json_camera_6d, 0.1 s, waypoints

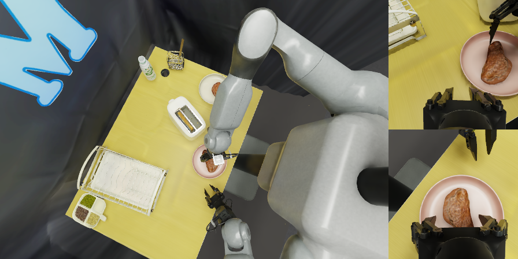R 103 171 857, 6 42 90, -98 22 -4, 89. L 75 321 834, -32 -26 91, 78 -61 10, 35. Camera 953, 0 -15 -99
{"right": {"position": [0.103, 0.171, 0.857], "rotation": [0.212, 0.880, -0.426, -0.976, 0.217, -0.037], "gripper": 0.089}, "left": {"position": [0.075, 0.321, 0.834], "rotation": [-0.529, -0.747, -0.403, 0.784, -0.612, 0.104], "gripper": 0.035}}

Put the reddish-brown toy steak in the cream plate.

{"right": {"position": [0.103, 0.175, 0.858], "rotation": [0.207, 0.881, -0.426, -0.977, 0.208, -0.044], "gripper": 0.089}, "left": {"position": [0.075, 0.321, 0.833], "rotation": [-0.528, -0.747, -0.403, 0.784, -0.611, 0.105], "gripper": 0.036}}
